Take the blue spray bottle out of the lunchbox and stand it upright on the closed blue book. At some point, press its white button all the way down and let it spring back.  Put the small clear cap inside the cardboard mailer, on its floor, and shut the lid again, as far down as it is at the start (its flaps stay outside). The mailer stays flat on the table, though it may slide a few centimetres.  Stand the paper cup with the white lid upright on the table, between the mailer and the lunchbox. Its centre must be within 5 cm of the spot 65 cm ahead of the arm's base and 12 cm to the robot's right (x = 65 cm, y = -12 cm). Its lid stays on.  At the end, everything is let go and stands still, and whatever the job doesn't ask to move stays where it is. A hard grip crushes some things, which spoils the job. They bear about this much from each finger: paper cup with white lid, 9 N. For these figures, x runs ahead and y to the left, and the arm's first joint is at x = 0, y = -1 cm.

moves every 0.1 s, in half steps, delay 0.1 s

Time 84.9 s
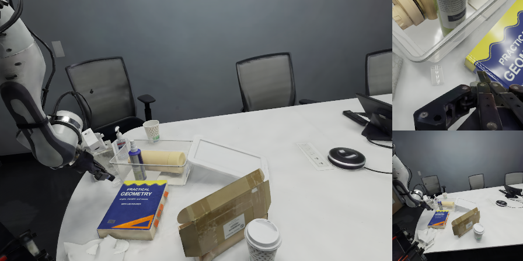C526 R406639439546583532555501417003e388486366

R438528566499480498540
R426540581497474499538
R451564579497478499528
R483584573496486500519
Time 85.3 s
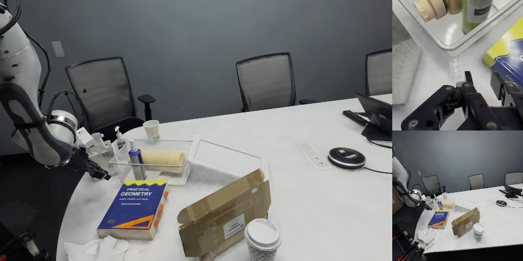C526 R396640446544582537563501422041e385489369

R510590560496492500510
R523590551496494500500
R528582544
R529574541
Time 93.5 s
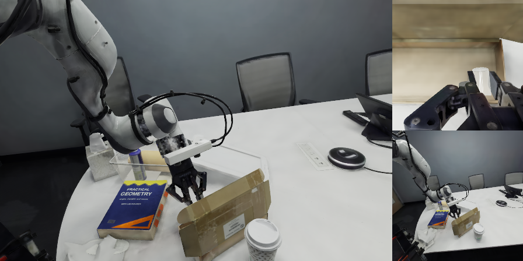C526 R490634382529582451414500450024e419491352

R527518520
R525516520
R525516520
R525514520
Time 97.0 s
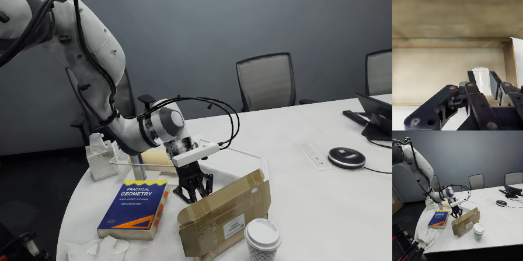C526 R493639383528582451414498449024e422498354

R531614492
R533602500504498495490
R531580508504498495490
R529564515506498494490
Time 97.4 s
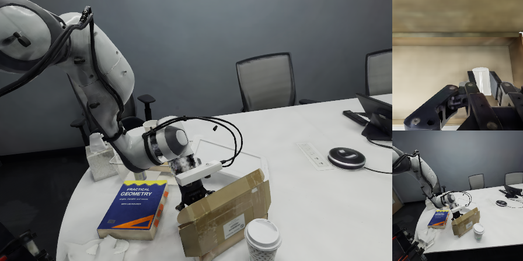C526 R494652379527582450414497449024e425505356

R527544516506498494490
R525532517504498495490
R523526514504498495490
R522524512504498495490
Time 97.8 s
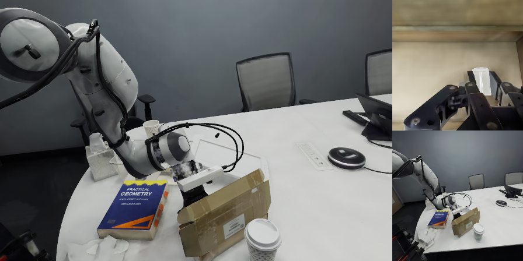C526 R495654380527583450414498449024e425508357

R519524511504498495519
R519524511504498495519
R517522508502498496519
R513516506503498498512
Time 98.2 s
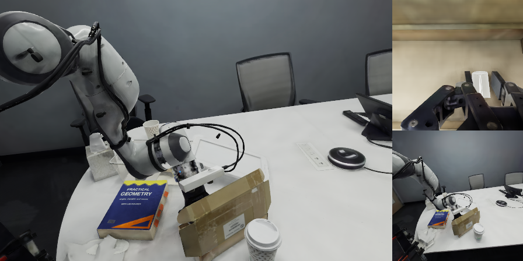C526 R496656381528583451414499449041e426510357

R509510504
R504502502
hold
R497496502
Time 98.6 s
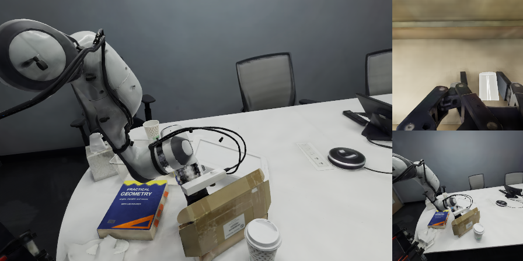C526 R498658381529583452414501449043e427512357

R494496502
R494496502
R496496500
R496496498
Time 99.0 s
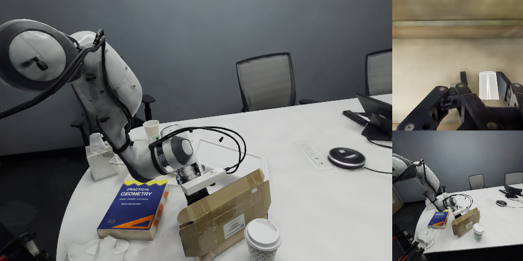C526 R498658381529583453414501449043e427512357

R496496498
R498496497
R498496497
R498496497
R496496498
R496494498
R496496498
R496496498
R497496495
R497498495
R498498497
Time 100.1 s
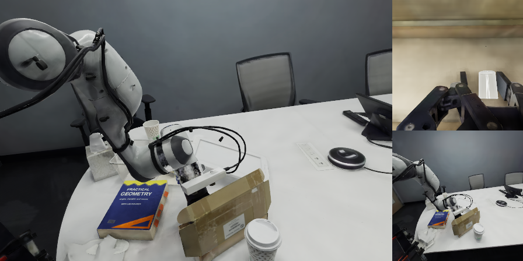C526 R498657381529583453414501449043e427511357

hold
hold
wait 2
R498472504
R495442508
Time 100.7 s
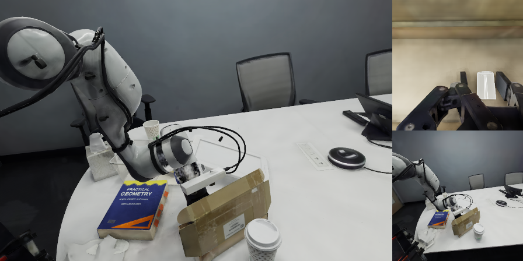C526 R497657381529583453414501449043e426509356

R490394514
R486356516
R483330514
R478320510
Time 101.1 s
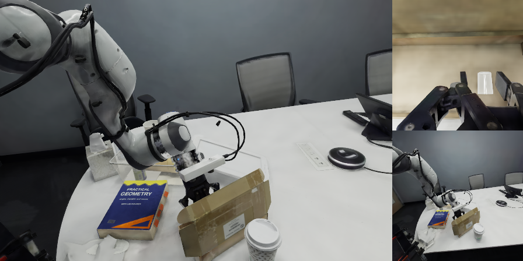C526 R498641384530583453414503449043e423499354

R473320503496500505500
R470326498497500507500
R475348487497500507500
R483368477498500508500
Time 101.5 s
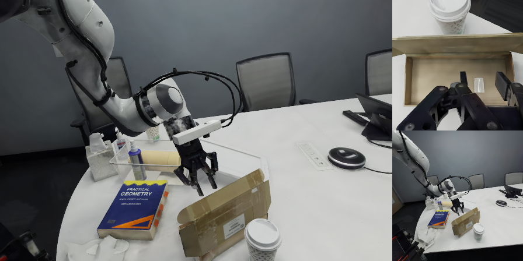C526 R498614386532582453414504448043e417484348

R503404446498502508500
R524432418498502508500
R540462399501502509500
R548482393501502509500
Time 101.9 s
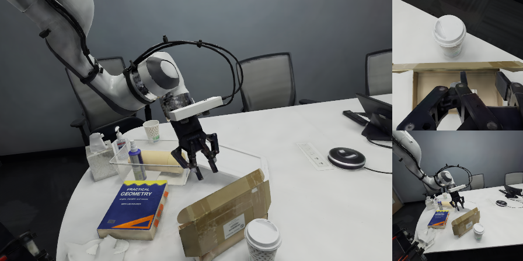C526 R501600376531581451414502449043e414475341

R543524415503500508500
R536558441505496504500
R524586470504496502500
R520600490503494501500
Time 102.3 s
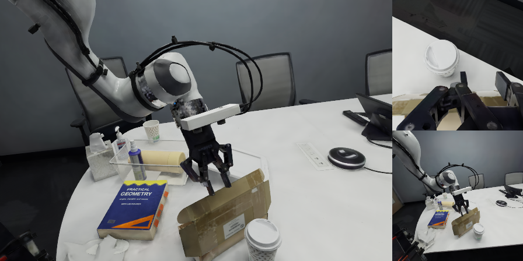C526 R506603362528582451413500450043e416474337

R505590526
R494576554
R479562587
R471552611
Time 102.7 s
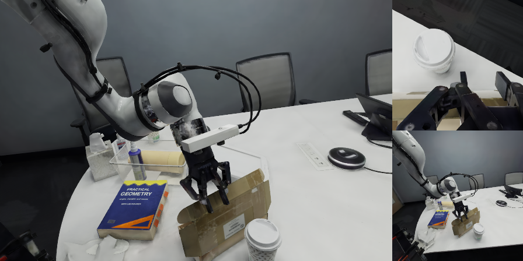C526 R502614364528583452414499449043e418478340

R467564619
R468580613
R473600595
R481614581498506501500
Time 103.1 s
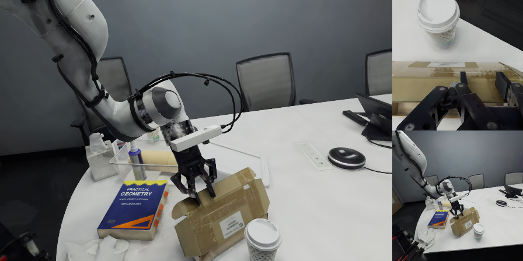C526 R495622380531583454416501446043e418484347

R493612559498506501500
R500604545498508501500
R508588535498506501500
R512576530500506500500
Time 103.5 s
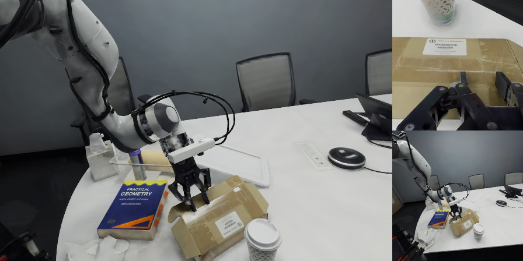C526 R492636385530583452415500447043e420493354

R511564529
R509558525
R509546525
R508534523
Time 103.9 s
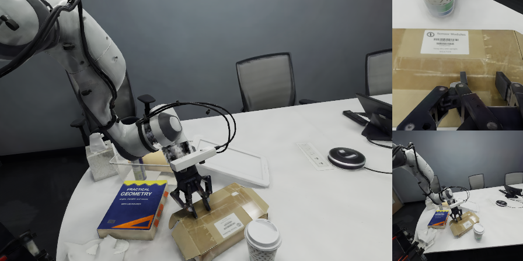C526 R492642386530582452415499447043e421499356

R508526523
R508522521
R507520522
R506520520
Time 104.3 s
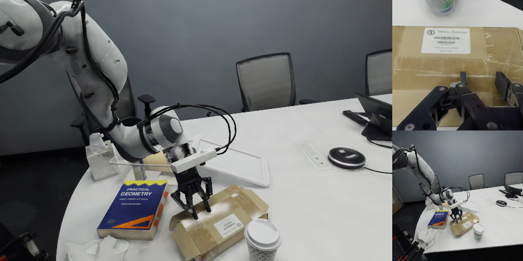C526 R492643386529583452415500448043e422500357

R506518517
R506514510
R504514507
R503514505
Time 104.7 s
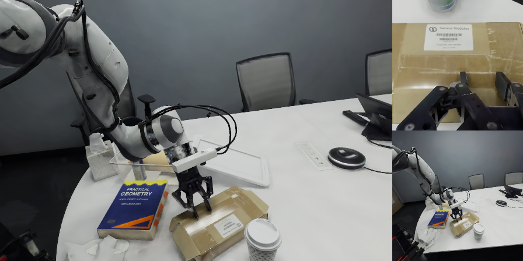C526 R493644388529583452414501449044e421502358

R502514503
R502512503
R502512503
R502488503
R503462501
R508450490498490497540
R511440476494482494540
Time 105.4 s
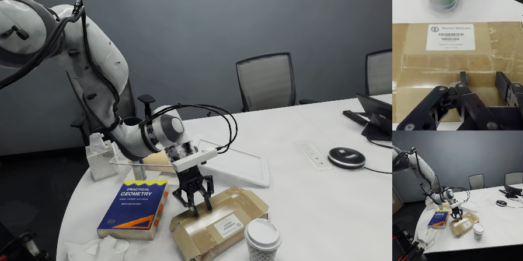C526 R494643389530583452414502449047e421501358

R520444454489464486540
R523454436484448479531
R524466418484440475522
R518474410483438473513
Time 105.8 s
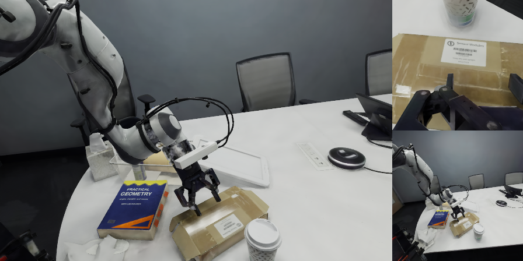C526 R501638384548576455427506432084e417498359

R516476409483438473500
R514476410483438473500
R513478416484438475500
R515484419484438475500
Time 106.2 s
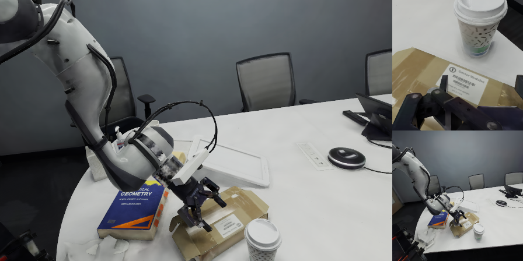C526 R506636372572562469455508411088e412497363

R518490424484440475500
R520496428485442476500
R519496438486450478500
R517494449489456479500
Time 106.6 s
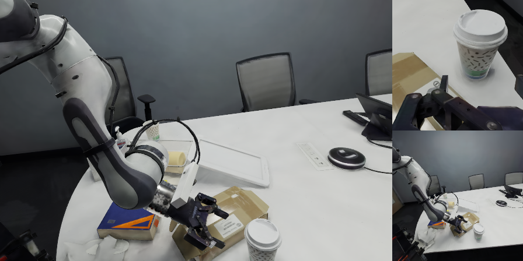C526 R511636361586550488484503401088e409500366

R509490466494466483500
R503490479496472486500
R498488489497482492500
R493488497500488496500
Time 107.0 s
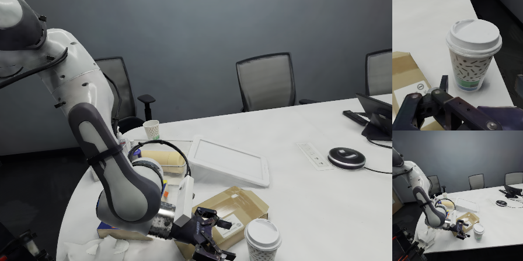C526 R514637356590543498498499400088e409503367

R491486501502492499500
R491486501502494499500
R490488499502494499500
R491488496502494499500
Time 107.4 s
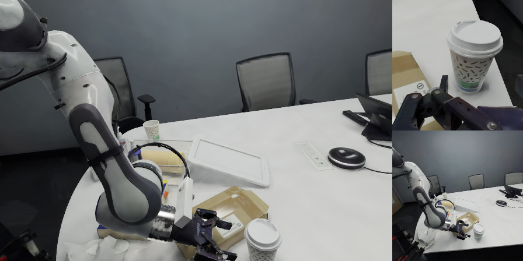C526 R514637357591542499499499400088e409504367

R491488496
R492488495
R494488499
R497490502
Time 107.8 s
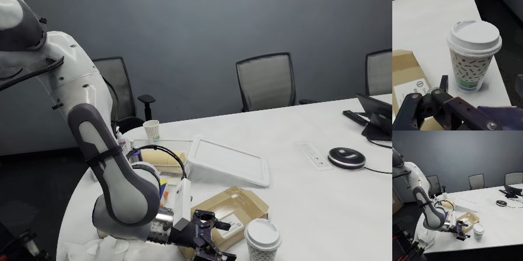C526 R513636356591542501502499400087e409503367

R499492503
R498496501
hold
hold
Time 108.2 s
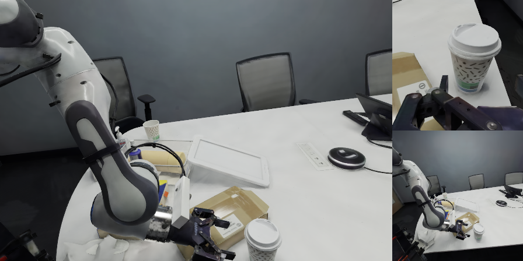C526 R512635356591542501501500400087e409501367

R500504500
R501504502
R501504502
R501504502
R501504502
R501504502
R503504501
R503504501
R503504501
R503504501
R503502501
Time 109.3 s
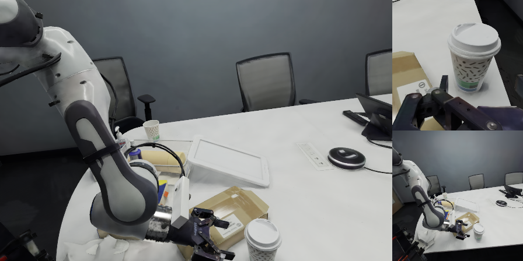C526 R512635356591542501502500400087e409502367

R504502500
R503502498
R523520499
R543536501
R562552501
R571564500
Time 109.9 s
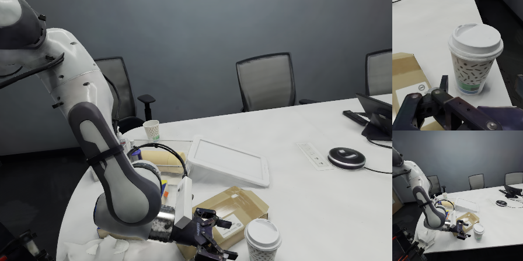C526 R516637356591541501501500400087e412504366

R567560500
R559554503
R551542505
R543534508500500507500
